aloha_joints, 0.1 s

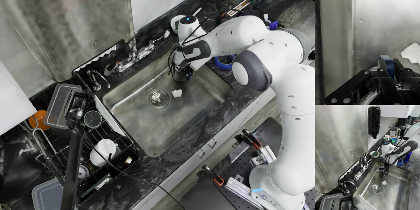R joints -10 44 -3 -99 -1 134 -13, 602 -144 104, -17 -3 -98, -3 100 -3, 15. Camera 146 469 1209, 34 -30 -89, -65 -76 1
[-0.172, 0.775, -0.049, -1.736, -0.024, 2.343, -0.222, 0.18]

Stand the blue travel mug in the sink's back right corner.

[-0.191, 0.852, -0.030, -1.654, 0.007, 2.332, -0.223, 0.00]
